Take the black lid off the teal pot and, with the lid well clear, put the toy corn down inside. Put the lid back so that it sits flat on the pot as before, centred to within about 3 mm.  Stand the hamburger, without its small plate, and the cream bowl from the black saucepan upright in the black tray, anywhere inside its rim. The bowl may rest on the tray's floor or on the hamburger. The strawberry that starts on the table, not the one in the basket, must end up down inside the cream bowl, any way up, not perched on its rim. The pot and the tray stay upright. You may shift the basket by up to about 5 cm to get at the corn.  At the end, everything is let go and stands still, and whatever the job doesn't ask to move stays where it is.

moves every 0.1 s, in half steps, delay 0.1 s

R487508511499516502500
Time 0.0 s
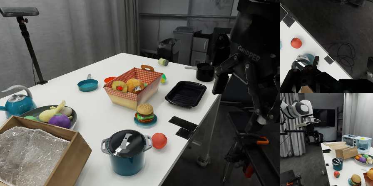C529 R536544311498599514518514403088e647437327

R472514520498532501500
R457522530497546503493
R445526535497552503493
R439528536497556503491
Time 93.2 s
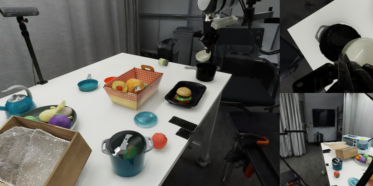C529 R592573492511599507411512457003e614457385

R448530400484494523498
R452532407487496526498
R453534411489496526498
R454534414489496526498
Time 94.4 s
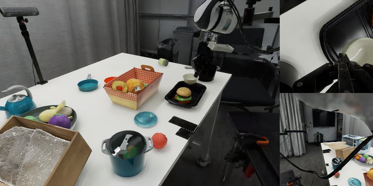C529 R571597464478597488412475458003e615458387

R493532478500494508498
R494520482500496506498
R494516482501496504498
R494510484
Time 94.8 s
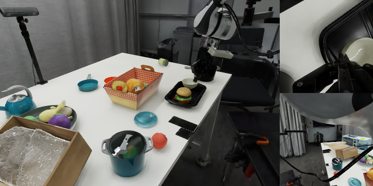C529 R571602463476596487413473458003e615460390

R494510484
R496510484
R496508484
R496506482
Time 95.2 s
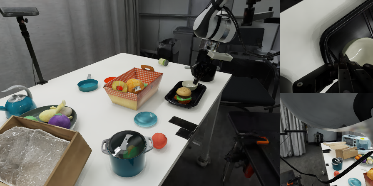C529 R571605463476596487413473458003e615461391

R496506482
R496504482
R496504482
R496504482
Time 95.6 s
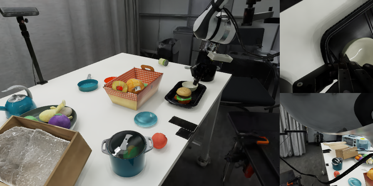C529 R571606463476596487413473458003e615462391

R496504482
R496504482
R499502481
R501502482
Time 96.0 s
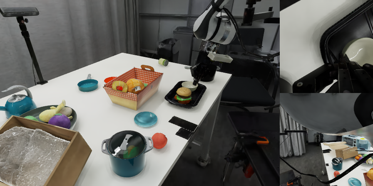C529 R571606463475596488414473457003e615462391

R501502482498498499520
R501502482498498499520
R500502484498498499518
R500496494500498500508
